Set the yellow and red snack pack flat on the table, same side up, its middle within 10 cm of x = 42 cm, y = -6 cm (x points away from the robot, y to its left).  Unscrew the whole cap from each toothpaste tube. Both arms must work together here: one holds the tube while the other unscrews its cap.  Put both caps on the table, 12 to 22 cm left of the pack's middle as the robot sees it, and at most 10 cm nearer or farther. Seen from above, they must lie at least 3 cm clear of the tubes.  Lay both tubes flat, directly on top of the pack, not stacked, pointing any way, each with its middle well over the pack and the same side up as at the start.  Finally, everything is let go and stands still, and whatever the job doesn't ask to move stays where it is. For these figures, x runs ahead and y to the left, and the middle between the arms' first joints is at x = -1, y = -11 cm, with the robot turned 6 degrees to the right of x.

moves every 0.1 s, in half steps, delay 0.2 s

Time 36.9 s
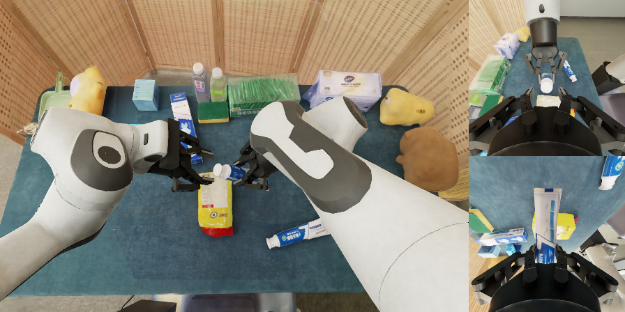C569 R505663303441580490511495401038e549542214 L489645303571571505507500400055e428537202

L500496494
L500496494
L500496494
L499498496
L499498496
L499500496
L499500496
L499502496
L497502497
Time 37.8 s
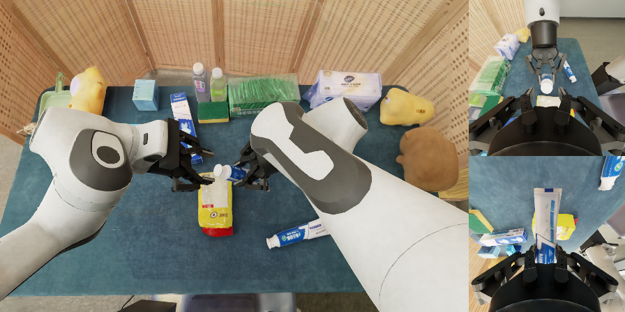C569 R505662303441580490511496401038e549542214 L489644303571570505507500400055e428537202

L499502497
hold
hold
hold
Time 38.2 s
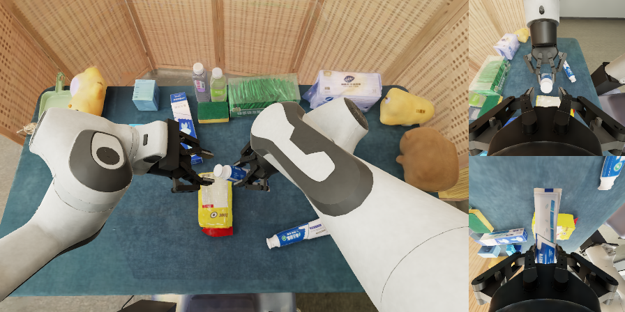C569 R505662303441580490511496401038e549542213 L489645302571570505507500400055e428537201

hold
L508510501
L516518501
L523524502
L524530504
L523532508
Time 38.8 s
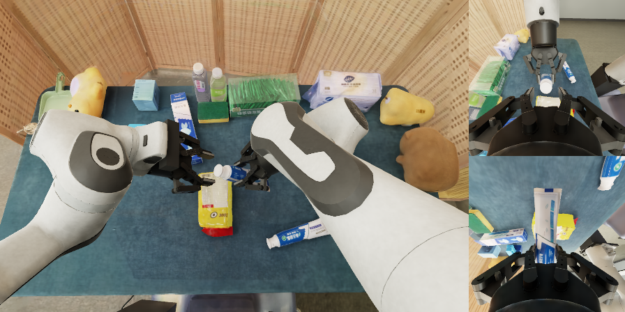C569 R505662303441580490511496401038e549542213 L490645302572569505507499400055e428537201

L519536511500500506500
L519538513502500507500
L518538515502500507500
L518536515502500507500
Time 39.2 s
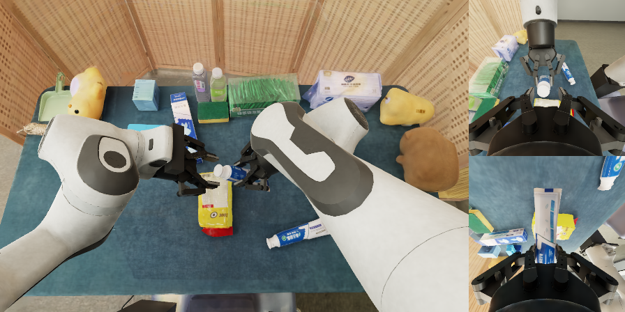C569 R505662303441580490511496401038e549542213 L492646301572569505507499400055e429537202

L514530515
L511526517
L509520518
L507518517
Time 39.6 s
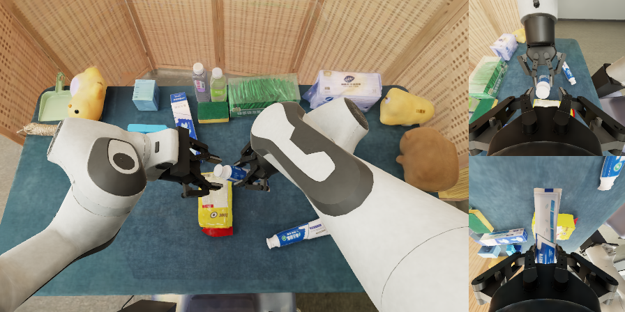C569 R505662303441580490511496401038e549542213 L494649300572569505507499400055e430537203

L507518517
L507518517
L507516515
L507512515
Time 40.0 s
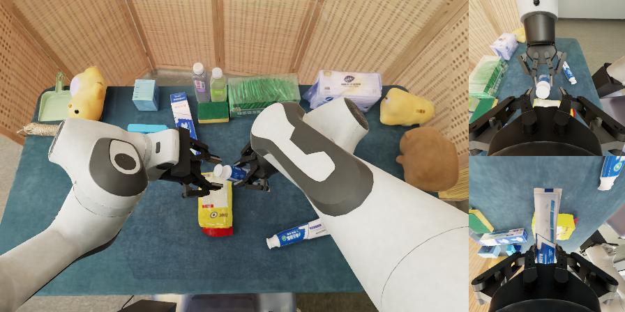C569 R505662303441580490511496401038e549542213 L494649301571570505507500400055e430537204

L506506513
L503502510
L501498504
L498496499
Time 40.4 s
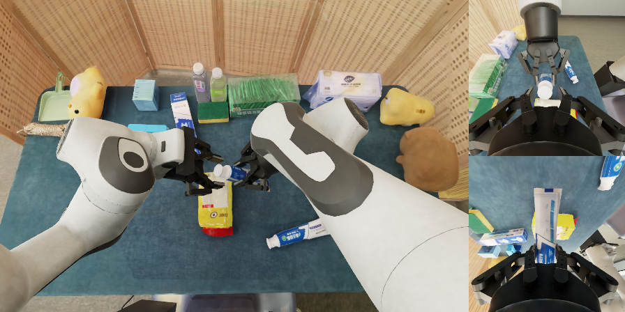C569 R505662303441580490511496401038e549542213 L495651303570571505507500400055e432537206

L499496497
L497496497
L498496495
L498496495
L498496495
L498496495
L498496495
L498496495
L498496495
L498496495
L498496495
L498498495
L498500495
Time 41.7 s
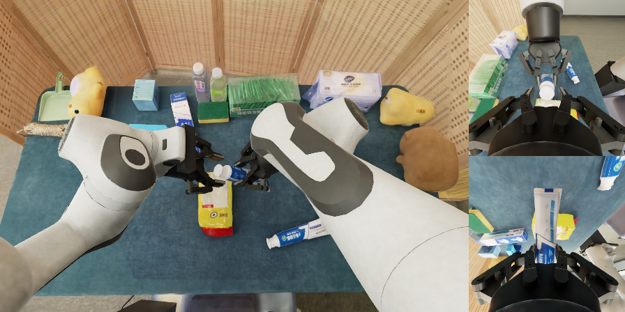C569 R505662303441580490511496401038e549542213 L495651303570571505507500400055e432537207

L498500495
hold
hold
hold
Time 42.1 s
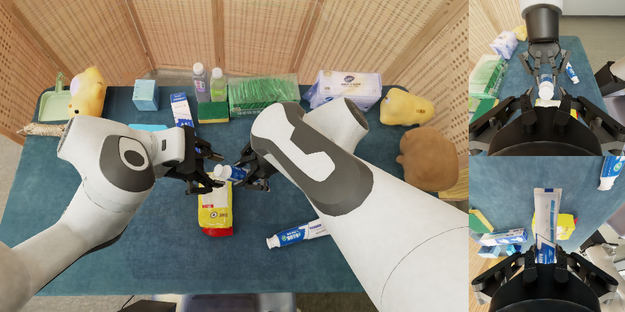C569 R505662303441580490511496401038e549542213 L495651303570571505507500400055e432537206

hold
hold
L499500502498500499460
L499500502498500499460
L499500502498500499460
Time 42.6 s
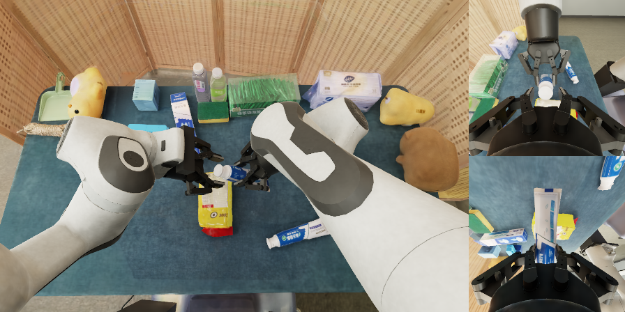C569 R505662303441580490511496401038e549542213 L495651303570571505507500400047e431537206

L502500501498500499460
L502502501498500499472
L502502501498500499472
L502502501498500499472
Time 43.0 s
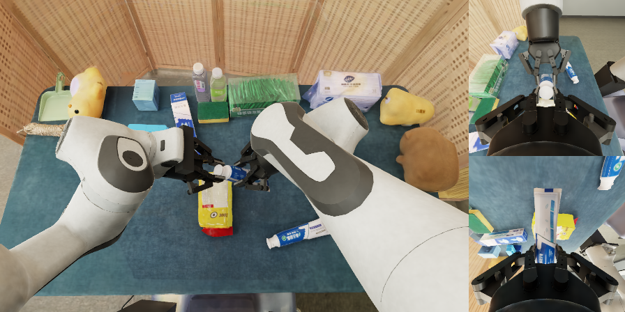C569 R505662303441580490511496401038e549542213 L494651303570571505507500400028e431537206

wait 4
L500500500488490498490
L498498499477478498490
L497498501446448496490
L499498502422422494490
L499498502409408494490
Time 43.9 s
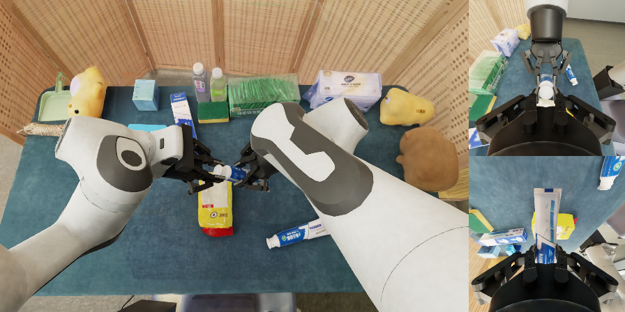C569 R505662303441580490511496401038e549542213 L494651302571570505523483404028e431537206

L499498502429428497490
L499498504425424495490
L499498504417414497490
L499498504406406495490
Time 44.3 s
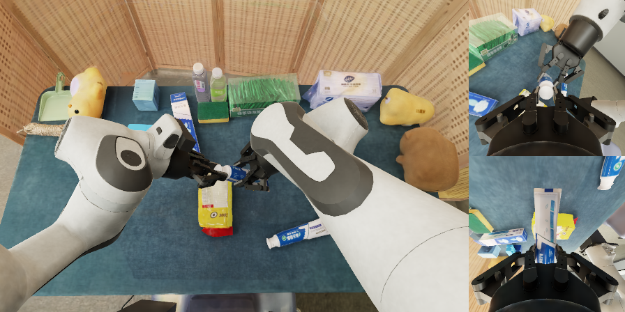C569 R505662303441580490511496401038e549542213 L494651302571570504553450432028e431537206

L499498504429428497490
L494494504448446499490
L490492503460458499490
L484486503462460500490
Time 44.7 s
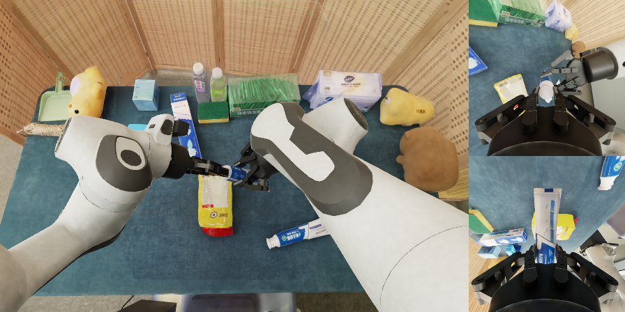C569 R505662303441580490511496401038e549542213 L494650302571570504570430487028e431537206

L478480501462460500490
L468470500470468500490
L459462496478478503490
R499502496 L465468496490488505490
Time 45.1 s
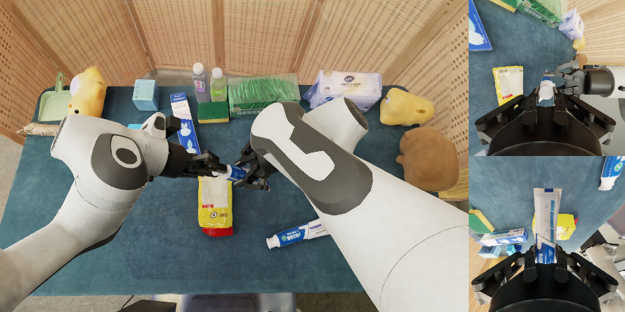C569 R505662304441580491511496401038e549542213 L493649303572569505568428513028e431537205

R499502496 L474476495496494505490
R499502496 L484486492
R499502496 L489496490
R499502496 L489500488500502506490
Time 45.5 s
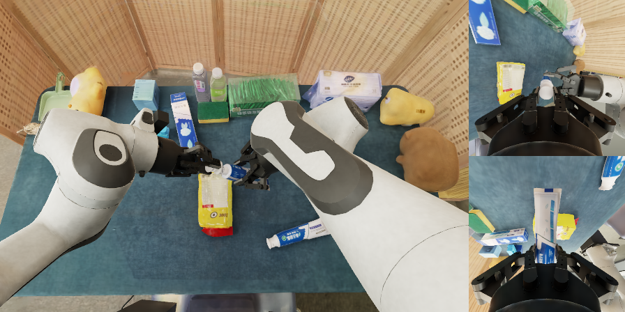C569 R505662304441580491511496401038e549542213 L490645304572569505567428520028e429537203

R499502496 L489500490502502507490
R499500496 L491498490
L494496494
L494498498
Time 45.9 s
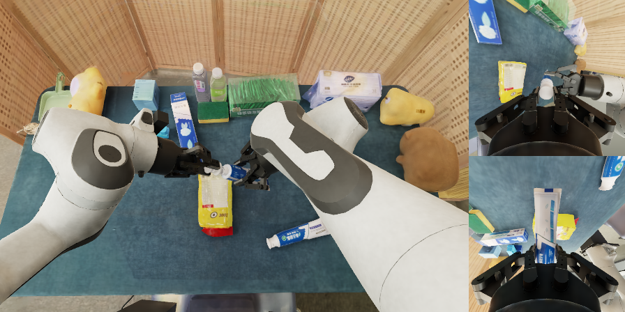C569 R505662304441580491511496401038e549542214 L489645303571570504568430520028e429537202

hold
L497502503
L499504504
L501504504
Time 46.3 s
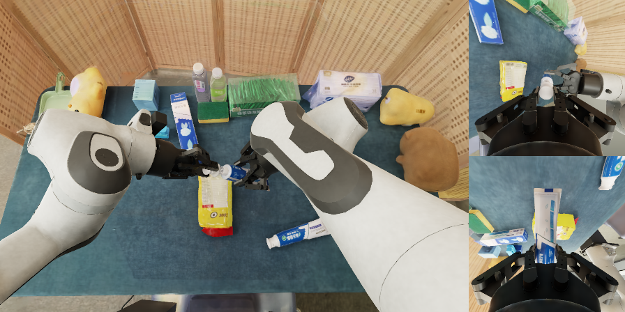C569 R505662304441580490511496401038e549542214 L488644302571571505569430519028e428536200

L503502503
L503502503
L504502501
L504502501
L504502501
L504502501
L504502501
L503502503
L503502503
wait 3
R492506497501500492490 L475514492499504508490
R482510498501500484490 L450526479500506517490
R473516497503500478490 L426536468502508526490
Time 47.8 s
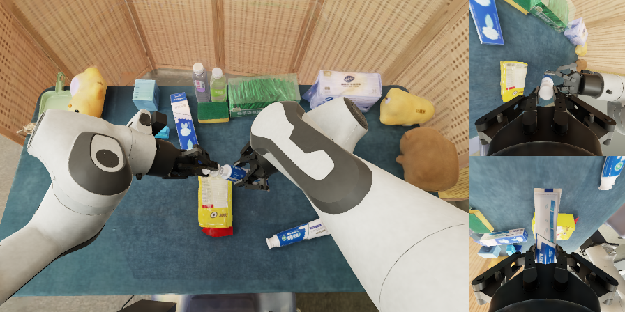C569 R505662304441580490510495401038e549542214 L487645302569573505571432518028e428536200

R465520496505500472490 L411538459503508528490
R463522496506500470490 L404534454504508527490
R467522497508500471490 L404528448504508527490
R471522498507498473490 L404524446505508527490
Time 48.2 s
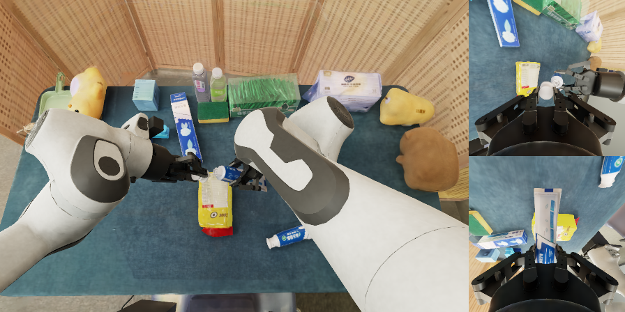C569 R499665303450586491509495401038e547542213 L476653298557582502582444514028e427536198

R473522499507498473490 L407524445505508527490
R474522502507500473490 L410524443505510527490
R472524503508500471490 L413532445505508529490
R467526503508500471490 L415540447505508529490
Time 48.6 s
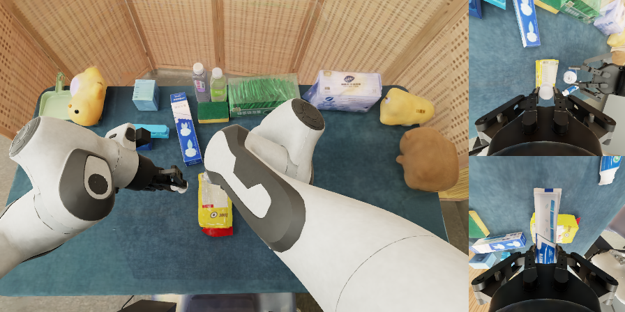C569 R495666302459591493508496400038e545542213 L465657293545589500589455509028e426536195

R468528506507498473490 L425542453505506529490
R466532507507498473490 L434556458503504528490
R466534512507498473490 L442568465502504530490
R467534516507500475490 L449568470501502528490
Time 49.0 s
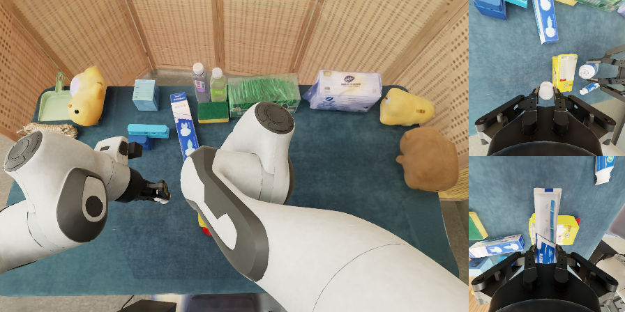C569 R491668300472596495507497400038e542542212 L454664288531595501595469505028e427536192

R464534519507498475490 L459582477499502527490
R462534523508498475490 L465594486497500527490
R464536526508498475490 L469604491495500526490
R469542528508498477490 L475606493495500520490
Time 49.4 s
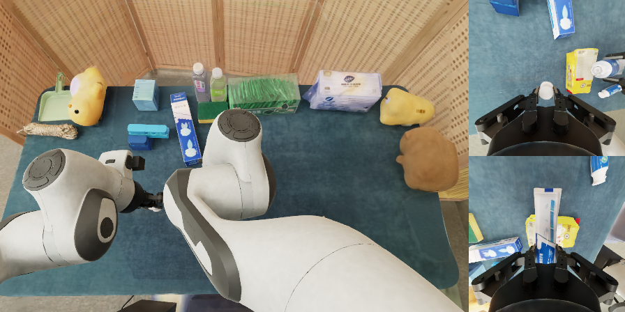C569 R488672299484599496507497400038e539543214 L449674285517599502598483503028e429537197

R476546528507498479490 L479600495495500515490
R480546527506498483490 L478588497494498511490
R484542528505498485490 L480574497495498509490
R486536529505498487490 L483558500495498507490
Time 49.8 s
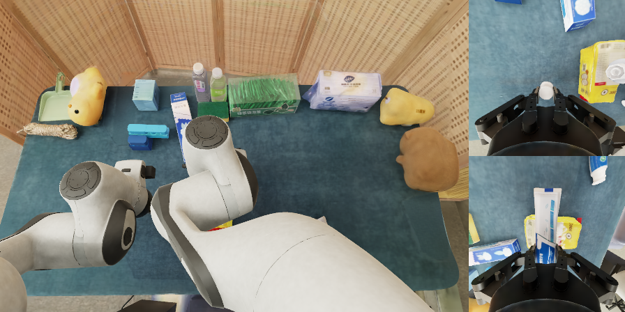C569 R485676298494600497506498400038e536545217 L447687284508600502600492502028e432538209

R486526529506498489490 L485540506
R486522527505496493490 L489530507
R489520526506496496490 L489526509
R490520524506496496490 L489526507
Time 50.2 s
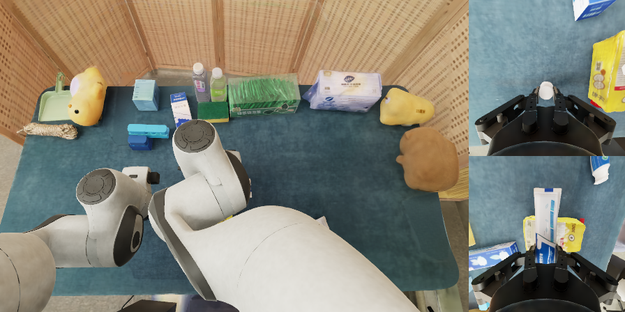C569 R484680299498600498506498400038e534547219 L446694283505600501600495502028e434540218

R492520523506496496490 L490528505
R490524522506496496490 L490530505
R490528522506496496490 L490530505
R488526523505498498490 L489526507
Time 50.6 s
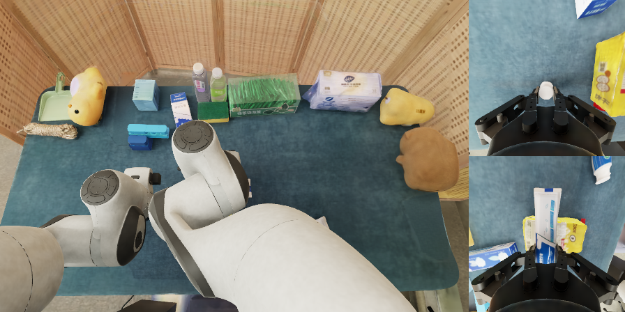C569 R484681299499600497506498400038e533548220 L446697283505600501600495502028e435541221

R488522523505498498490 L489520507
R488518523505498498490 L489514507
R488514523505496498490 L489510507
R488510523505496498490 L490508505
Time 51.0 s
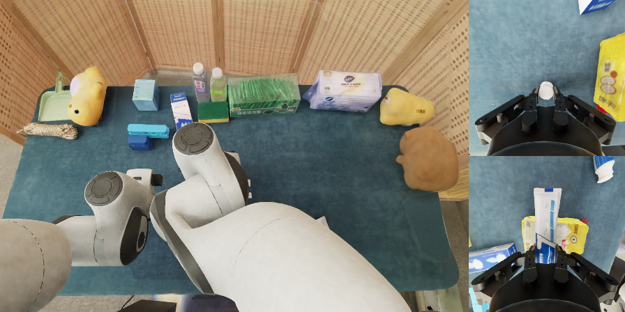C569 R484683299499600497506497400038e533548221 L446699283504600501600496502028e435542224

R488510523505496498490 L492508504
R491510520505498498490 L495506502
R493510514 L497504501
R497508508
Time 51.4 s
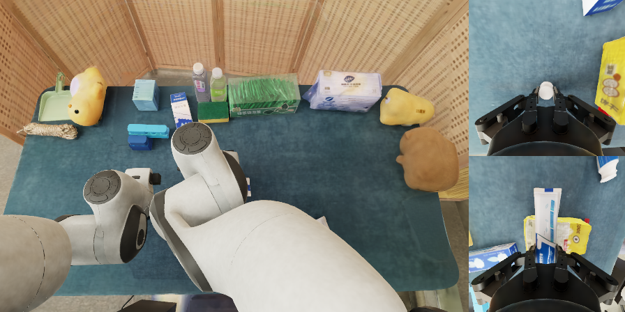C569 R483684301500600499507499400038e532549222 L445700284505600500600495504028e435543225

hold
hold
hold
hold
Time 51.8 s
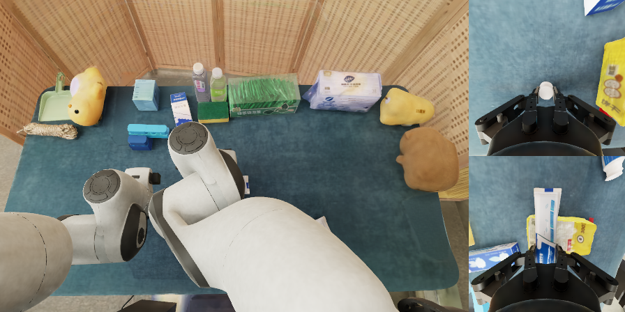C569 R483685302500600500507500400038e531550223 L445700284505600500600495503028e435543226

R500500500500500500517 L501500498500500500519
R501500498500500500517 L501500498500500500519
R501500498500500500517 L501500498500500500519
R501500498500500500513 L501500498500500500514
hold
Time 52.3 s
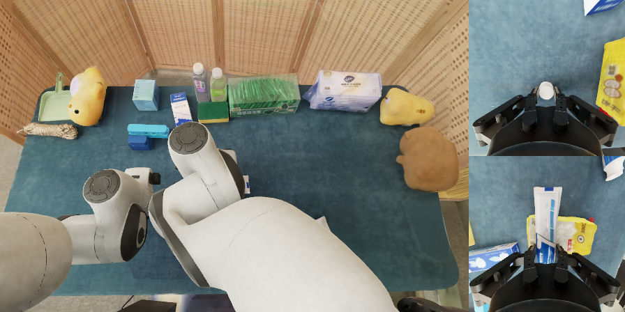C569 R483685302500600500507500400054e531550223 L445700284505600500600495503046e435543226

hold
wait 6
R501474496 L501456498
R501450496 L501414498503502499500
R511438491 L504386499506510496500
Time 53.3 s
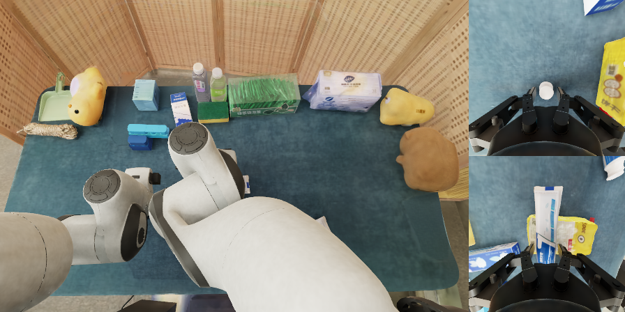C569 R483684302500600500507500400055e531549222 L445699284505600499600495503047e434542222

R520428486500498500500 L508368501510516495500
R533430478 L512378496515526493500
R543438473500496500500 L513400486518534489500
R557452463500494500500 L515426475519540488500
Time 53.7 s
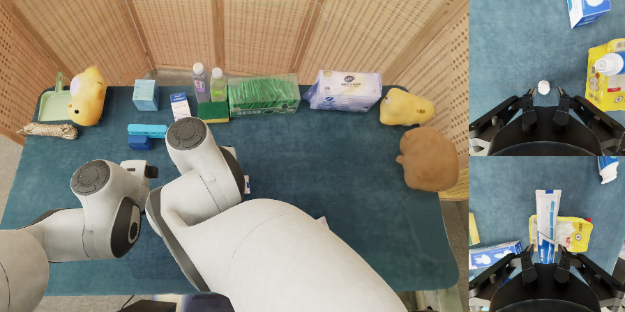C569 R483677302500600500507500400055e533547219 L447684287509600503599491495047e432538210

R568462456500490500500 L520442473520544484500
R577474448497488501500 L524450472519544483500
R582480446499488502500 L527452478521546482500
R585486443499488502500 L530450481521546482500
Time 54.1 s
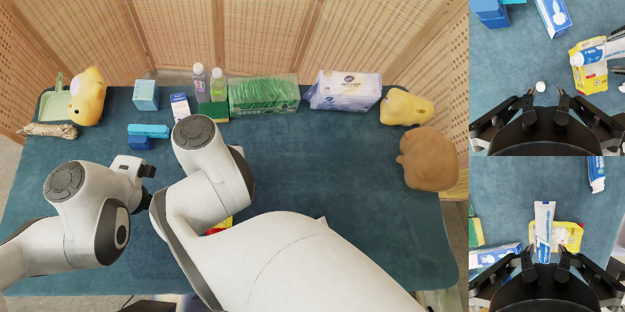C569 R489674299501600500508500400055e537544215 L449677287517598509596486475047e429537200

R585488443501488503500 L530448481522546480500
R583488442501488503505 L532448479522546480500
R583488444503488503505 L533448478520546477500
R581488443503488503506 L536448476520546477505
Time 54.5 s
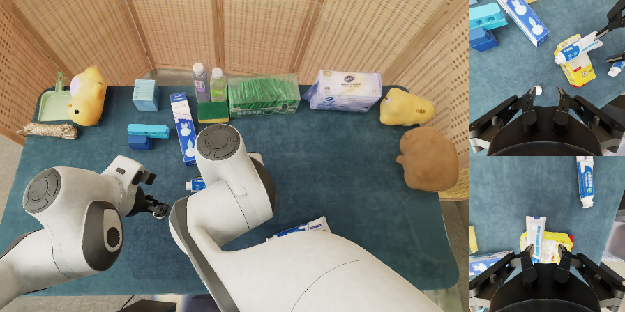C569 R500674293502600499512498401055e541541209 L452672287527595514586483451047e425536194

R582488446503488503500 L538448477520546477505
R582490446503488503500 L538448477520546477505
R582490446503488503500 L539448478521546476500
R582490446505488504500 L539448480521546476500
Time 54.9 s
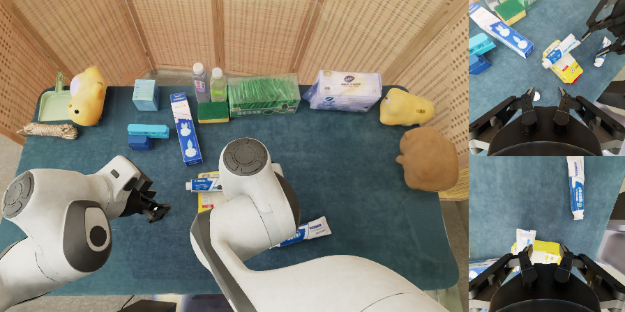C569 R511675287502600498516498401061e546539203 L455666287538591515570483431052e418537188

R582490446505488504500 L539448480521546476500e450516455
R583490444505488504500 L540446482519546475500e454514461
R581490443503488503500 L539446486519546475500
R580490445503488503500 L537444492521546476500
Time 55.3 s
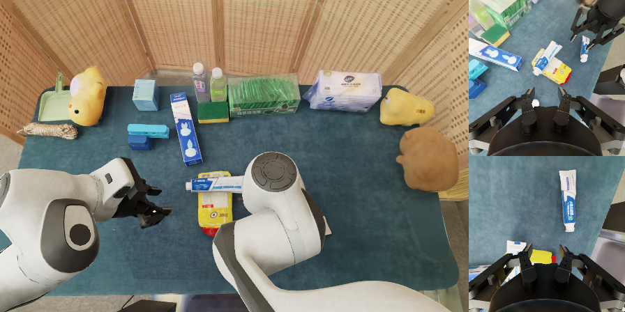C569 R522675281502600498520498402061e550538197 L459660285550586514550485415052e413539185

R580490445505488504500 L536444493521546476500
R575490450505490504500 L536446493519544477500
R568490451505490504500 L534450493516540478500
R555490458505490504500 L530456491515534482500
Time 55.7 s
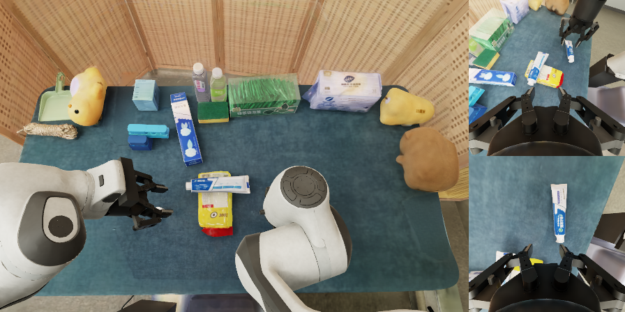C569 R533676275502600498523498403061e554537191 L463654285560580509527490404052e409540183

R536490468505492504500 L524468491509522486500
R531492472505494504505 L522472491506518487505
R528492474505494504505 L518474489506516489505
R529494476503494503505 L518474491506516489505
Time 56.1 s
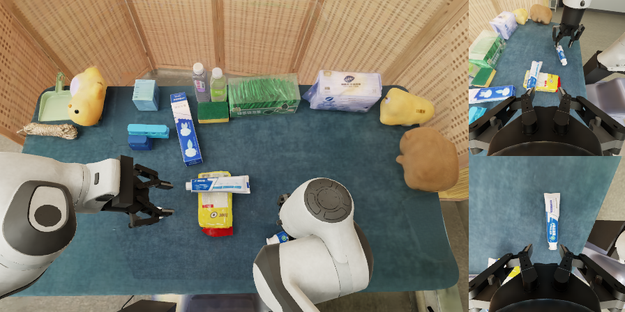C569 R539676271501600498525498403061e557536186 L465651285565576505513495401052e407540184

R529492476503492503500 L516474491506514489500e487504494
R529492478505494504500 L516476491504514489500e487504494
R527492478505494504500 L516476491504514489500
R525492477505494504500 L511478491503514491500
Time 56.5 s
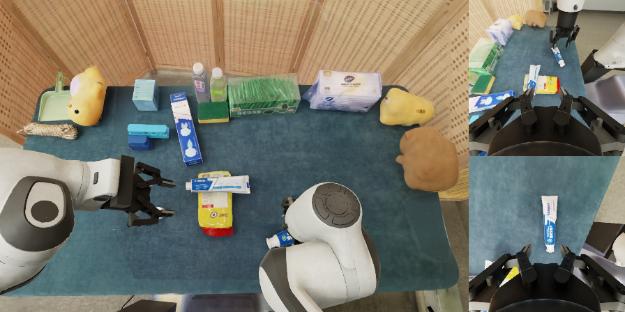C569 R542676269501600498526498404066e558536184 L467649285568574503505499400057e406540184

R522492478505494504500 L509482493503510492500
R517490482505494504500 L508486494500506494500
R512490485504494501500 L508490494500504494500
R509492486504496501500 L507492492500504494500
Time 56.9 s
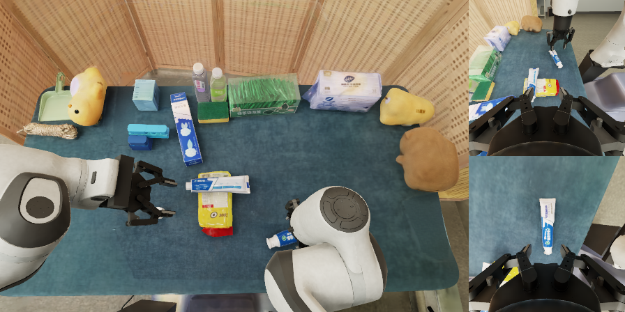C569 R544676268501600498527498404066e558536183 L467647285569572501502501400057e406540184

R509492486504496501500 L507492492498502495500
R507492486 L506492494
R506492487 L506490496
R503492491 L503492497
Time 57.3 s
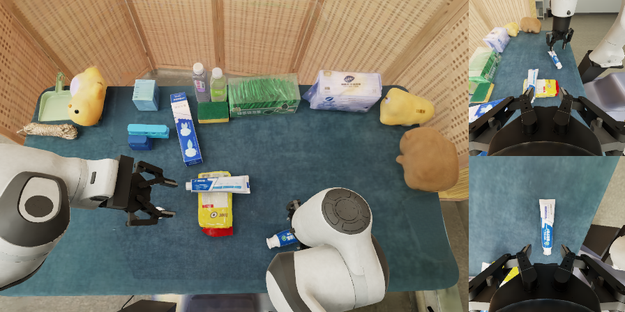C569 R545676268501600498528498404066e559536182 L468647284570571500500500400057e405540184

R501494496 L501494498
L501496498
hold
R499504504
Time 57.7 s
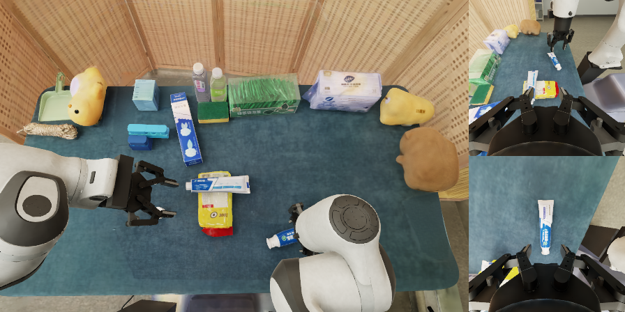C569 R545674266500600500529500404066e560537178 L468646284571570500500500400057e405541184

R499506502 L499504497
R501506503 L499504497
R501506503 L499504497
R501506503 L499504497
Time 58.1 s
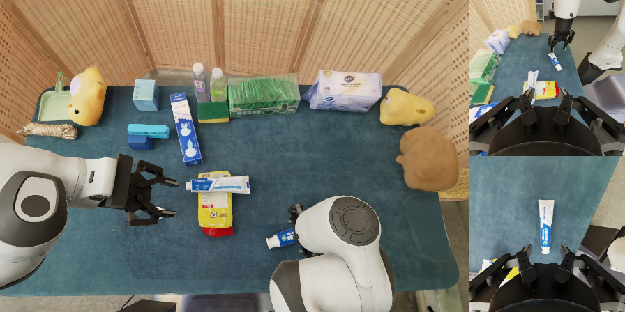C569 R545674266500600501529500404066e560537178 L469646284571570500501500400057e404541184

R501506503 L499504497
R501506503 L499504497
R501506503 L499504497
R501506503 L499504497
R501504503 L499504497
R499502504 L499504497
L499504497
R499498504
